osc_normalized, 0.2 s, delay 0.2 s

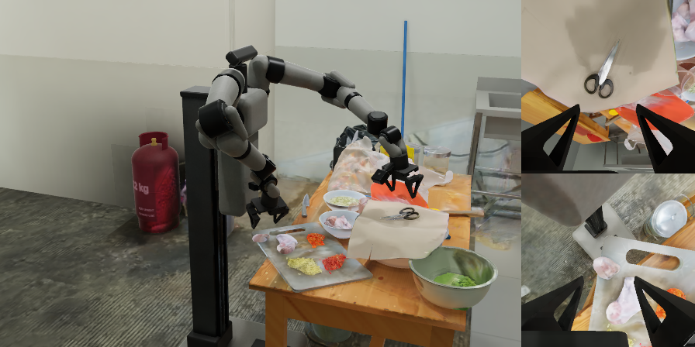R 156 -92 76, -25 22 -94, 65 76 1, 80. L 574 68 186, 17 13 -98, -81 58 -7, 86. Base. Camera 738 -1677 865, -33 88 -34, 94 35 0

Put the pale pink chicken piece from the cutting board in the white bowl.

[0.000, -0.003, -0.002, 0.000, 0.000, 0.000, -0.79, 0.045, 0.004, -0.009, 0.002, -0.005, 0.002, -0.94, 0.000, 0.000, 0.000]
